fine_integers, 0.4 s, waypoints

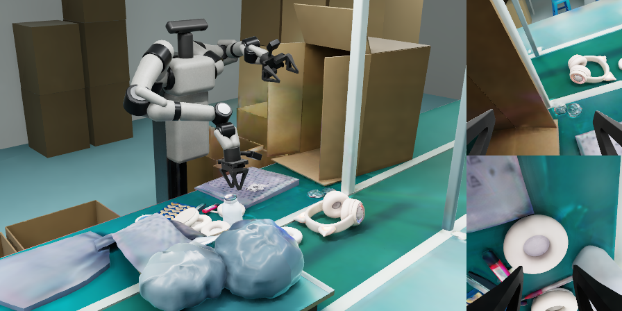R 401 -108 101, 19 -2 -98, 97 -16 19, 45. L 280 261 415, 93 -3 -37, -14 -95 -28, 89. Camera 1647 -1211 818, -71 62 -34, 66 75 0
40069,-10836,10080,22853,19358,1929,4525,28008,26093,41492,-24411,4142,-16707,8942

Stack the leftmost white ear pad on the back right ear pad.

36884,-11367,9345,23173,19060,1808,4634,28008,26093,41492,-24411,4142,-16707,8942
